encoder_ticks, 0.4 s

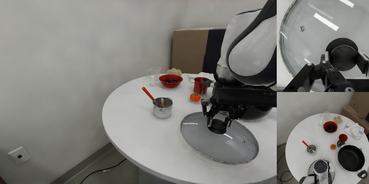R joints 16 7 -14 -157 3 165 35, 395 14 77, 0 1 -100, 58 82 1, 46. Camera 161 398 412, 83 -32 -46, -39 -92 -6
2234,2129,1889,261,2080,3921,2450,46

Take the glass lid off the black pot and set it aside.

2224,2211,1910,300,2116,3962,2426,7
